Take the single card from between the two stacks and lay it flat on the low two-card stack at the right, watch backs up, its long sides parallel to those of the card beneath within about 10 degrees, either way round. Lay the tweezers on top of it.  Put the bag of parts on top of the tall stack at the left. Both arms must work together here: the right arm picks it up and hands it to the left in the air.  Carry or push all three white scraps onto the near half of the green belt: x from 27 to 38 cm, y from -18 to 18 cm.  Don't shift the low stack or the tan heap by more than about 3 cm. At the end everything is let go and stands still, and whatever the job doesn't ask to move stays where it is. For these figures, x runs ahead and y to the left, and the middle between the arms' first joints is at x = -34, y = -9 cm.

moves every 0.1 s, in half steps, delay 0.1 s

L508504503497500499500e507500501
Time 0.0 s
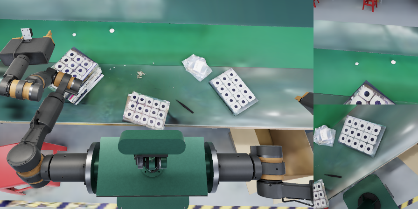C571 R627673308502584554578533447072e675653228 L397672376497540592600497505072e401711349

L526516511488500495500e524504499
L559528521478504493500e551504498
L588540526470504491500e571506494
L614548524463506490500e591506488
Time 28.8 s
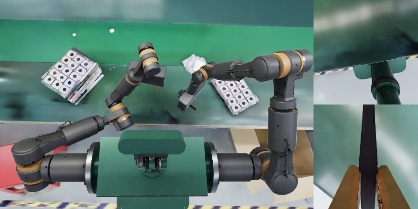C571 R544765342500600500564500577009e579628319 L495728349501600500598499478072e462721323

hold
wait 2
R504498503500496500492e509500504
R518494513499486503492e537502515
R536490526497476506492e572506526
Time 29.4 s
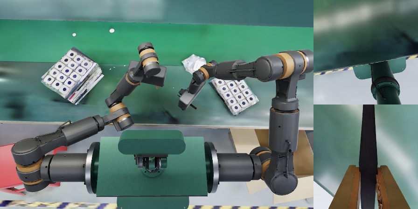C571 R545764343500600500561500579009e582627319 L495728349501600500598499478072e462721323

R558492537497466506492e604516534
R581494550499460507492e629524536
R600500554500458509492e645534526
R625508554503458505492e657542515
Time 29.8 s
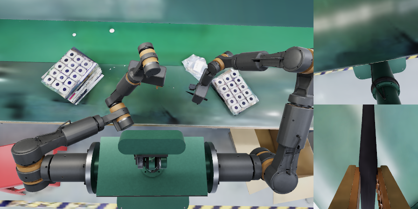C571 R560762352496600498535503594009e604631325 L495728349501600500598499478072e462721323

R640518548504460503492e652550502
R646524541504464500492e641552489
R648528529503470496492e627552479
R633530516502474495492e602546474
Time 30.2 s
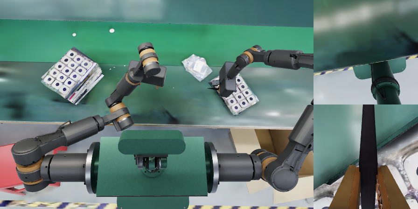C571 R590766362497600500504500600009e635641325 L495728349501600500598499478072e462721323

R601524508502484495492e575536474
R559514501501492497492e543520482
R522506500e517508493
R504502500
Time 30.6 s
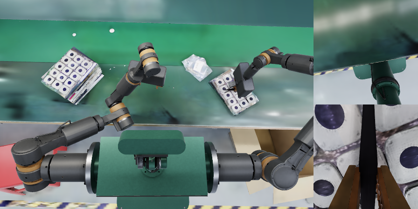C571 R609770364500600500492500600009e649647321 L495728349501600500598499478072e462721323

hold
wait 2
R500508500
R500516500
R502510499500500500518
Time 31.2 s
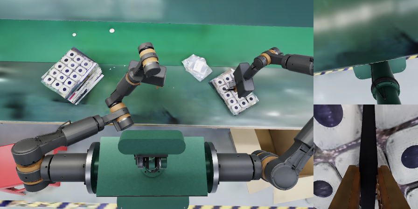C571 R609771364500600501492499600009e650648321 L495728349501600500598499478072e462721323

R502504499500500500518
R500500500500500500512
hold
hold
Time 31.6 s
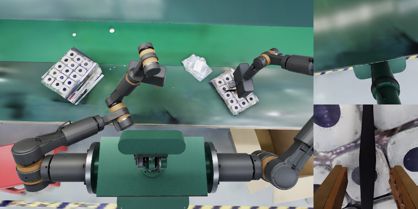C571 R609772364500600501492499600026e650648321 L495728349501600500598499478072e462721323

hold
hold
R500454500500500500530
R500408500500500500530
R497440504503500501521
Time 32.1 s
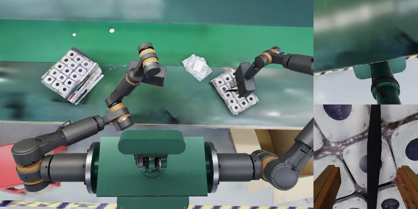C571 R610766363501600499492501600041e650647320 L495728349501600500598499478072e462721323

R497484504502500499509
hold
hold
hold
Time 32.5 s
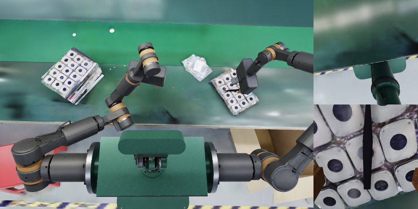C571 R609761363500600501492499600056e650643317 L495728349501600500598499478072e462721323

hold
R502500508500498500500e499502503
R501502529501492497500e489508517
R497504556502484495500e475514534
R489508578503476492500e460520548
R480510596504472491500e447528559
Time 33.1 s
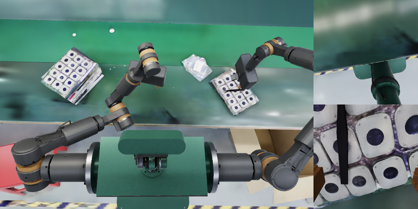C571 R609761372503600502483499599056e647646322 L495728349501600500598499478072e462721323

R469512604503468492500e439538566
R454516606501464493500e432548569
R438522602500462496500e427558568
R427526593497464499500e422564563
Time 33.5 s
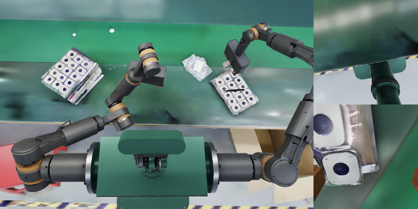C571 R602764395509599505458499591056e633654335 L495728349501600500598499478072e462721323

R420530580496466502500e423568556
R417534566496468505500e425570546
R420536551495472507500e431568536
R427536534495476507500e438562528
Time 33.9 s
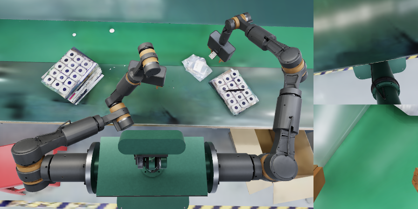C571 R585770412506600504436500577056e618668346 L495728349501600500598499478072e462721323

R437532522495480507500e448554521
R455524512495486507500e462540513
R474516507497494504500e477524508
R490506503e490508503
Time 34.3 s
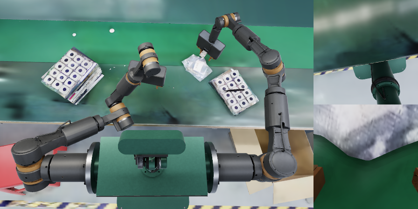C571 R573776416500600501426499568056e608678350 L495728349501600500598499478072e462721323

hold
hold
hold
hold
R502502499500498500514
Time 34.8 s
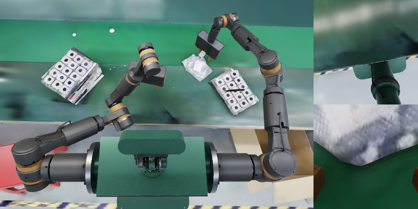C571 R573776416500600501426499567056e607679351 L495728349501600500598499478072e462721323

R504504498500498500514
R504502500500500500506
R503502501
R503504501
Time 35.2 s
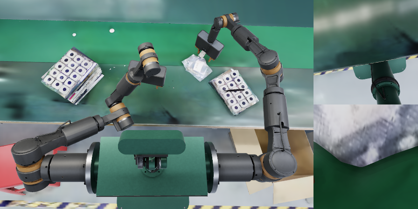C571 R573776416500600501426499567071e607679351 L495728349501600500598499478072e462721323

R504504500
R504504500
R504504500
R504504500
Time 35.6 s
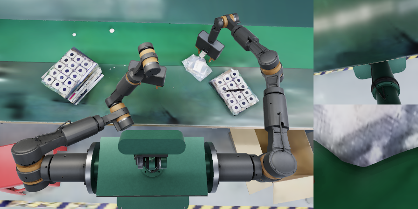C571 R573777416500600501426499567071e607679351 L495728349501600500598499478072e462721323

R503502501
R503502501
R504504500
R504504500
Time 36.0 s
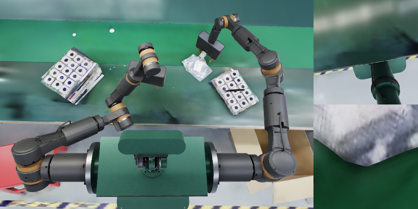C571 R574778416500600501426499567071e608680351 L495728349501600500598499478072e462721323

R502504499
R500504500
R500504500
R499506498
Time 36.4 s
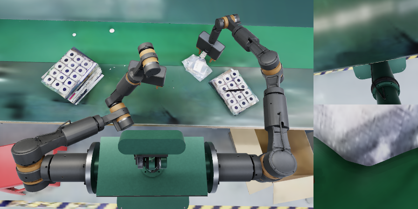C571 R574778416500600501426499567071e608680351 L495728349501600500598499478072e462721323

R500506500
R500506500
R500506500
R500504500
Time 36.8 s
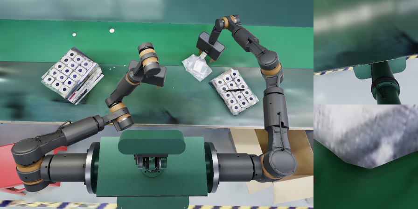C571 R575779416500600501426499567071e608681351 L495728349501600500598499478072e462721323

R500504500
R502506499
R500506500
R500504500
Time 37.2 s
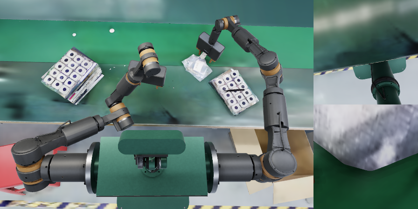C571 R575780416500600501426499567071e608682351 L495728349501600500598499478072e462721323

R500504500
R499506498
R499506498
R500506500
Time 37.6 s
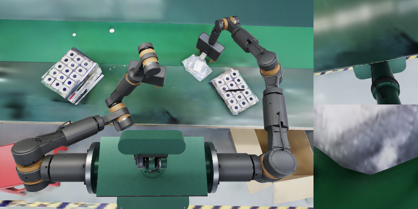C571 R575781417500600501426499567071e608682351 L495728349501600500598499478072e462721323

R502506499
R502504499
R500504500
R500506500
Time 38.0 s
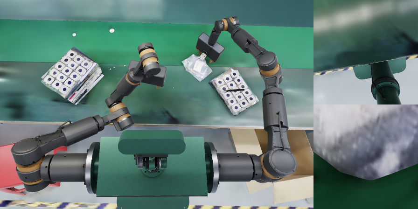C571 R575782416500600501426499567071e608683351 L495728349501600500598499478072e462721323

R500506500
R500500500
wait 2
R500498500
R501496497
hold
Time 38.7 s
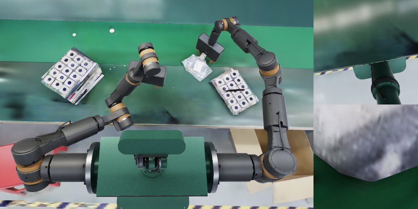C571 R575782416500600501426499567071e608683351 L495728349501600500598499478072e462721323

R500496500
R500492500
R500494500
hold
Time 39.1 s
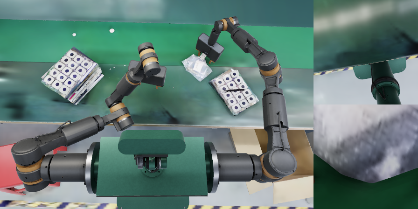C571 R574782416500600501426500567071e608682351 L495728349501600500598499478072e462721323

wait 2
R492498493
R481498485
R479500482
R480500483500498500500
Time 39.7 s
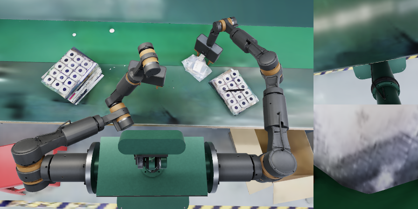C571 R572782414500600500426500567071e608681351 L495728349501600500598499478072e462721323

R480500483
R479500482500496500500
R479500482
R487500489
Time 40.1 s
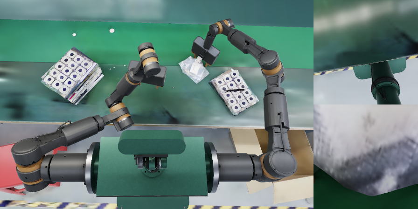C571 R568782410500600501425499566071e608679351 L495728349501600500598499478072e462721323

R489500488
R484500482500498500500
R481500481
R481498481500496500500
